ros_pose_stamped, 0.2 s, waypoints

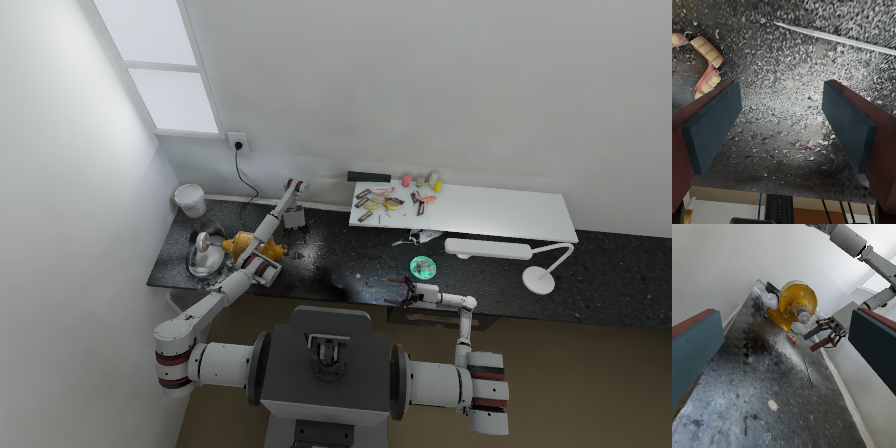R 389 -183 141, 7 100 0, 71 -5 71, 76. L 621 196 57, -23 -8 -97, 26 -97 2, 54. Camera -186 -13 1389, 57 3 -82, 8 -100 2
right_pose: {position: {x: 0.3895, y: -0.1828, z: 0.1410}, orientation: {x: -0.294, y: -0.642, z: -0.663, w: 0.248}}
right_gripper: {position: 0.0757}
left_pose: {position: {x: 0.6206, y: 0.1959, z: 0.0574}, orientation: {x: 0.984, y: 0.128, z: -0.118, w: 0.025}}
left_gripper: {position: 0.0535}

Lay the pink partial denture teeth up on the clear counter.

right_pose: {position: {x: 0.3899, y: -0.1831, z: 0.1401}, orientation: {x: -0.293, y: -0.644, z: -0.660, w: 0.252}}
right_gripper: {position: 0.0762}
left_pose: {position: {x: 0.6181, y: 0.2258, z: 0.0574}, orientation: {x: 0.990, y: -0.074, z: -0.124, w: -0.009}}
left_gripper: {position: 0.0641}
